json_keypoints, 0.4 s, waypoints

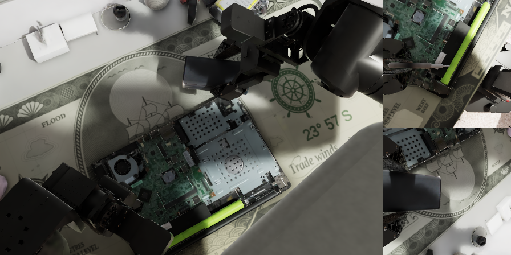R 437 -110 59, 28 50 -82, 86 -51 -1, 67. L 239 156 60, -14 -11 -98, -54 84 -1, 10. Camera 162 67 870, 23 -10 -97, -41 -91 0
{"right": {"points": [403.2, -169.8, 157.4, 399.4, -88.0, 59.6, 474.2, -131.9, 58.4]}, "left": {"points": [256.1, 168.4, 178.3, 230.7, 168.3, 60.1, 246.9, 143.0, 60.5]}}

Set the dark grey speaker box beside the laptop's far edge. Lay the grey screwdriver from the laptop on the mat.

{"right": {"points": [440.8, -61.8, 153.6, 421.8, 8.0, 55.1, 467.8, 5.4, 55.2]}, "left": {"points": [254.0, 248.5, 166.2, 232.1, 253.0, 47.9, 236.9, 233.6, 47.9]}}
